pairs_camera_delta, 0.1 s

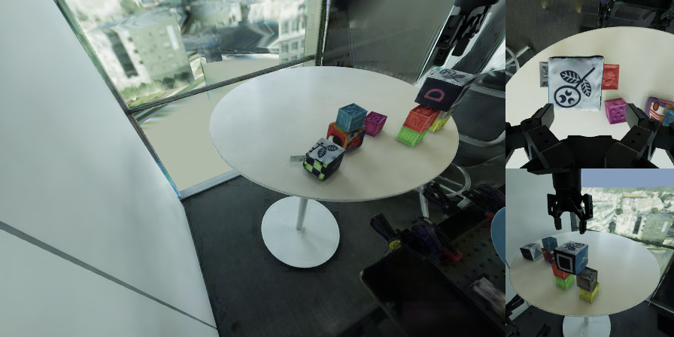R 498 -281 511, 13 72 68, -83 45 -32, 85. Camera 460, -10 -69 -72

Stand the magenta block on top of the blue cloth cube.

position x=-11 y=-10 z=-6 rotation rx=-0.2 ry=-0.2 rz=-0.9 grip=+1
